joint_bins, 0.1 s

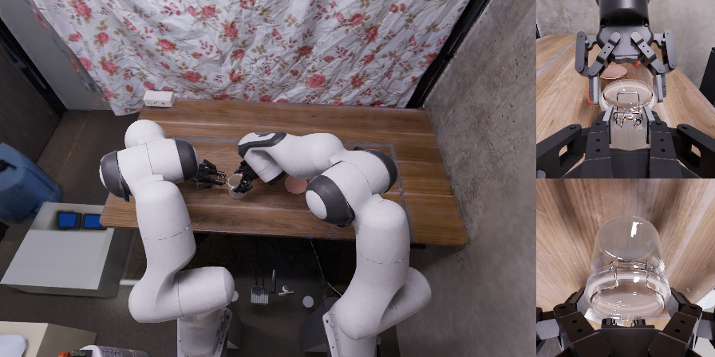R joints 26 30 10 -116 71 149 15, 491 181 80, -2 65 -76, -100 -3 1, 76. L joints 13 37 13 -114 -64 88 112, 494 245 94, -4 -95 -30, -100 4 0, 28. Camera -146 45 1141, 53 0 -85, 4 -100 2

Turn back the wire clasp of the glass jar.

128 128 128 128 128 128 128 108 127 128 128 128 128 127 128 0
